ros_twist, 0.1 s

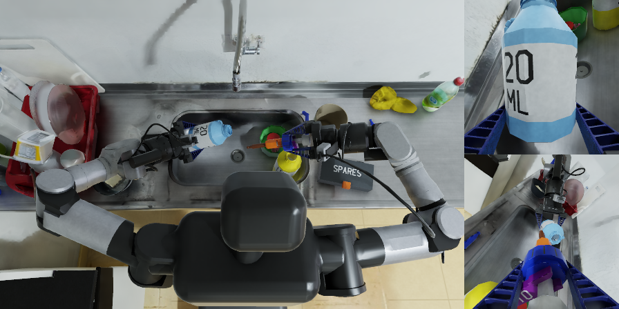R 335 -147 325, 3 93 -37, 73 23 64, 56. L 422 155 165, 47 -70 -53, -86 -25 -44, 88. Camera -18 29 1218, 33 0 -94, -1 -100 0

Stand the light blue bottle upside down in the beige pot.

right_twist: {linear: {x: -0.096, y: -0.024, z: -0.005}, angular: {x: -0.01, y: 0.84, z: -0.38}}
right_gripper: {position: 0.015}
left_twist: {linear: {x: 0.000, y: 0.000, z: 0.000}, angular: {x: 0.00, y: 0.00, z: 0.00}}
left_gripper: {position: 0.048}
